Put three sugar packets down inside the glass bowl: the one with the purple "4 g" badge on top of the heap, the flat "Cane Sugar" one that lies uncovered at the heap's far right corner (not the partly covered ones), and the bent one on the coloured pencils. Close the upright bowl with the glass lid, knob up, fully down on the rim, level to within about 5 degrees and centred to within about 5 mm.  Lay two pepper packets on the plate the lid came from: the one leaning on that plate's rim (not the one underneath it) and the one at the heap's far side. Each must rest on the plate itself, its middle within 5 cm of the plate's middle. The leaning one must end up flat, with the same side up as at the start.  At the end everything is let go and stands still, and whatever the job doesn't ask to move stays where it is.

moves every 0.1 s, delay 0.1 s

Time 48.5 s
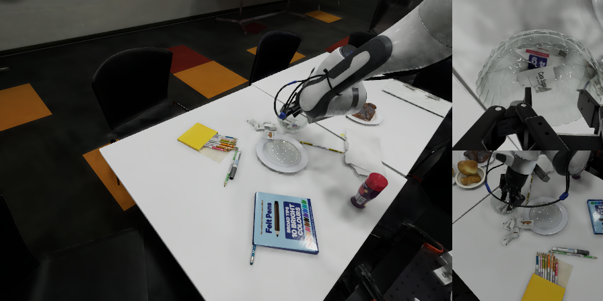C545 R572642440483591538409501459054e612511337

R502500495
R502499495
R501498496
R500497497
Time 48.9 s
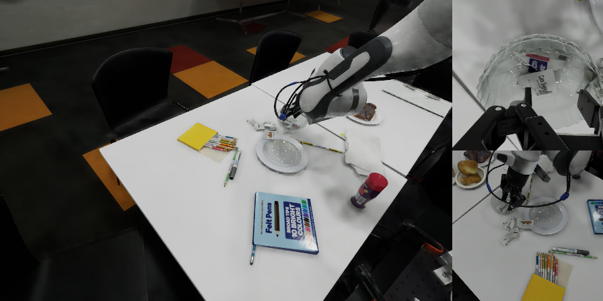C545 R572643439484591538408500460054e612511337

R500498498
hold
hold
hold
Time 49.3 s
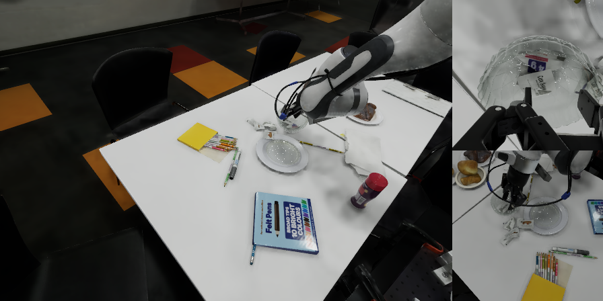C545 R572642438484591538408500460054e612510336

hold
hold
R501487502
R503473504
